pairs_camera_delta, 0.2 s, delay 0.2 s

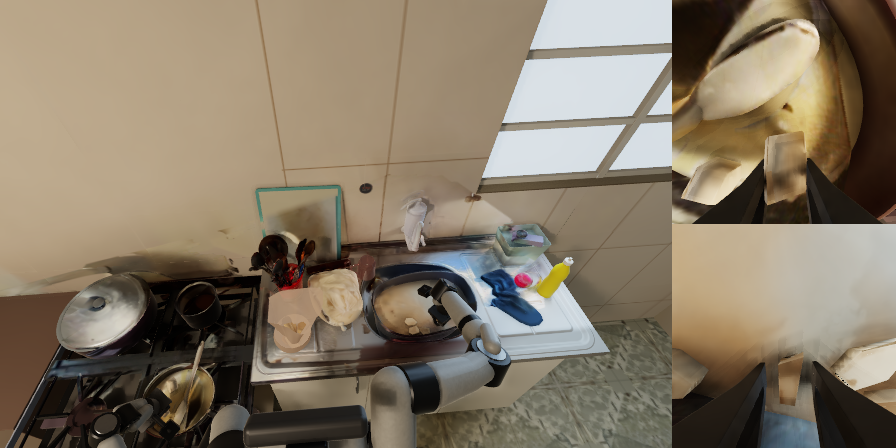R 378 354 1180, 2 71 71, 79 -44 42, 28. L -561 598 1037, -9 52 85, -59 66 -46, 23. Camera 1221, -2 -71 -71

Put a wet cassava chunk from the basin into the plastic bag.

R: grip=-28 | L: position x=-2 y=+1 z=+0 rotation rx=-0.1 ry=-0.2 rz=-0.3 grip=+25
